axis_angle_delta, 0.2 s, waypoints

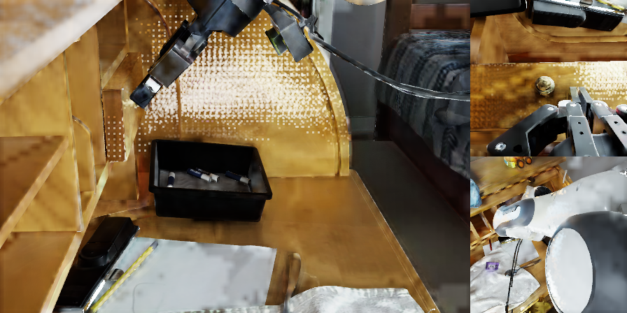R 722 -54 216, 62 21 -75, -31 95 1, 0. Camera 440 544 396, 26 -89 -37, -96 -28 0

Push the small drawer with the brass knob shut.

position: 0.2 0.0 0.1; rotation: -0.27 -0.95 0.17 0.6
